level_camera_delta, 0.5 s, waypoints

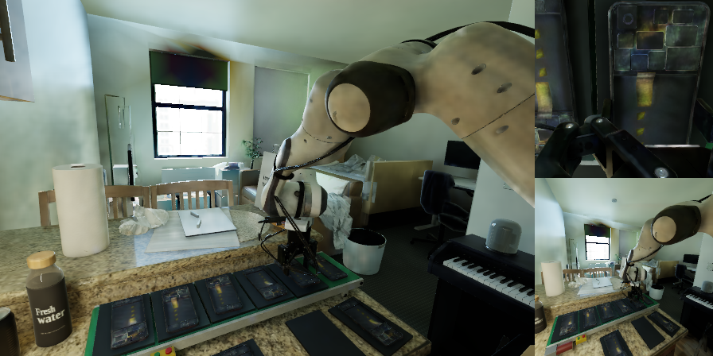R 113 469 787, -2 100 0, 87 1 50, 76. Camera 547, 1 20 98, 100 -4 0

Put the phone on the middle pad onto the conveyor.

R503515509499503498487
